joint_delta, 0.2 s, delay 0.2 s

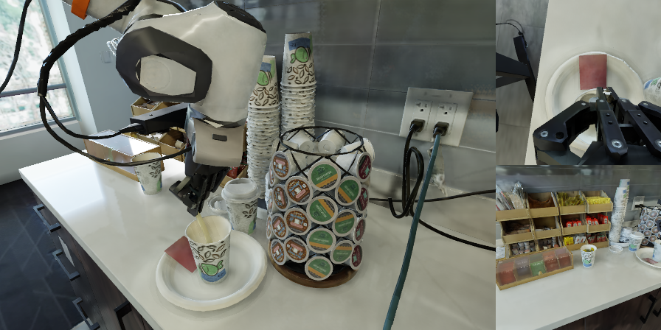R joints 45 19 -85 -126 42 112 44, 446 -227 151, 10 35 -93, 95 -30 -1, 10. Camera 38 -473 453, 86 29 -42, 30 -95 -4

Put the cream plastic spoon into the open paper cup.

R475499522497503503477490
